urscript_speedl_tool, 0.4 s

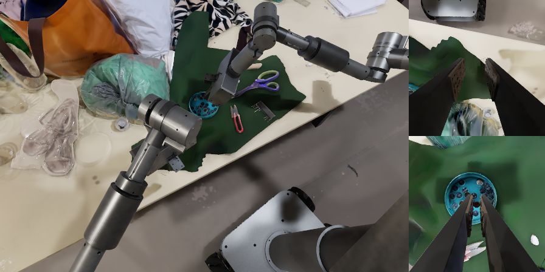R 17 684 461, -40 91 10, 28 2 96, 9. L -92 661 220, 0 100 1, -80 1 -60, 27. Base. Camera 750, 0 91 42, 100 0 0

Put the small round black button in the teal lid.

speedl(in_tool([0.037, -0.028, 0.004, -0.02, 0.06, -0.07]), a=5) # right
rq_move(249) # right
speedl(in_tool([0.000, 0.000, 0.000, 0.00, 0.00, 0.00]), a=5) # left
rq_move(162) # left
set_base([0.000, 0.000, 0.005])
